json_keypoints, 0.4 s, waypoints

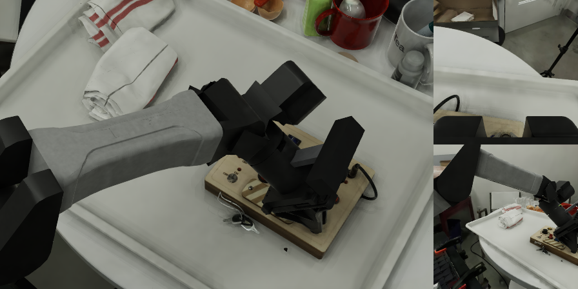R 519 -286 53, 11 -77 -63, -99 -17 3, 10. Camera 169 -383 817, 41 31 -86, 60 -80 0
{"arm": {"points": [505.1, -194.4, 129.1, 533.5, -283.9, 52.9, 504.1, -288.9, 53.7]}}

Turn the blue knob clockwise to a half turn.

{"arm": {"points": [505.5, -191.2, 128.3, 530.6, -280.5, 51.5, 511.0, -284.1, 51.8]}}
